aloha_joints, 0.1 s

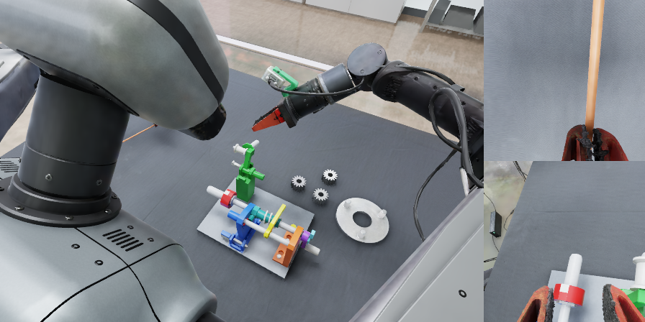R joints 42 154 -91 48 -63 -41, 419 -6 289, -39 71 -58, 91 20 -36, 22. L joints -29 135 -105 -1 85 -24, 471 396 81, -17 -5 -98, -9 -99 7, 3. Camera 4 -197 696, 57 33 -76, 50 -87 0
[-0.513, 2.352, -1.840, -0.013, 1.486, -0.415, 0.03, 0.736, 2.689, -1.583, 0.837, -1.092, -0.714, 0.26]

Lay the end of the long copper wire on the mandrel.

[-0.557, 2.391, -1.718, -0.127, 1.554, -0.623, 0.00, 0.845, 2.745, -1.488, 0.823, -1.160, -0.883, 0.25]
